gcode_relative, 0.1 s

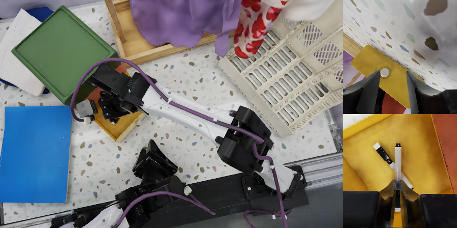R 329 123 52, 3 51 -86, 98 17 13, 8. L 184 61 43, 62 -25 -74, -43 69 -59, 43. Camera 147 -4 758, 18 -3 -98, -21 -98 0

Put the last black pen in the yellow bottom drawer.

T1 G91 G1 X0.2 Y0.4 Z-3.1 A0.0 B0.0 C0.0 S0.0
T2 G91 G1 X0.0 Y0.0 Z0.0 A0.0 B0.0 C0.0 S43.3
